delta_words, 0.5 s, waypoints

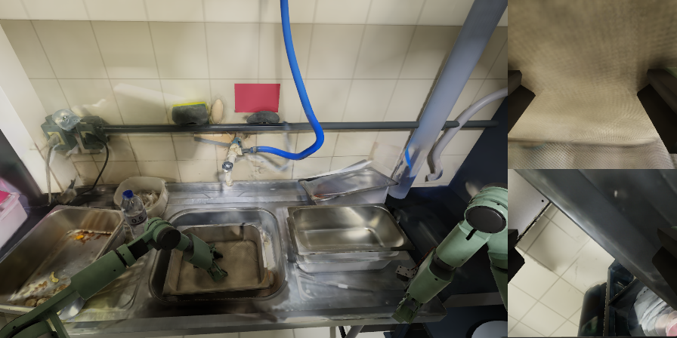R 390 636 287, -4 100 1, 70 2 71, 75. L -99 818 501, 50 85 17, -32 0 95, 63. Base. Camera 836, 1 59 80, 100 -2 0

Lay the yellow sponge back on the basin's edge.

R right 0 L left 5 up 15 near 1 tipaway 0 close 5 B500500500
